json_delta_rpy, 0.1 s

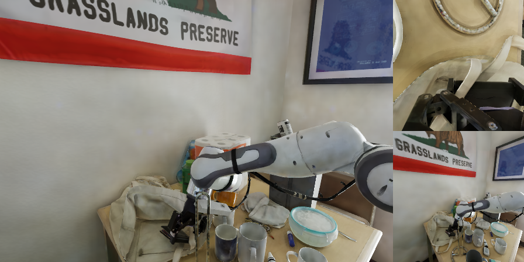R 765 238 51, -4 41 -91, 9 91 41, 82. Camera 264 565 575, 78 -59 -21, -60 -80 1

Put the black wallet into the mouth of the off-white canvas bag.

{"arm": {"grip": 0.48}}
